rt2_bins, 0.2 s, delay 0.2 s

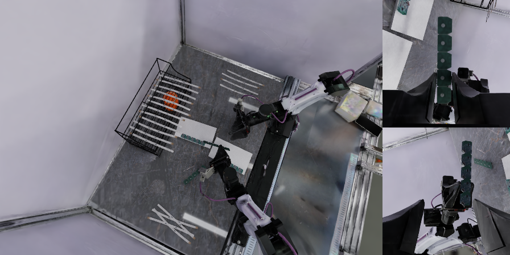R 236 -46 179, 73 64 -23, -28 -2 -96, 80. L 257 36 132, 68 -63 -37, 33 -18 93, 23. Camera 305 291 1142, 12 -28 -95, -91 -42 1

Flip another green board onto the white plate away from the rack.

0 128 129 129 129 127 129 1 128 128 127 128 130 129 255
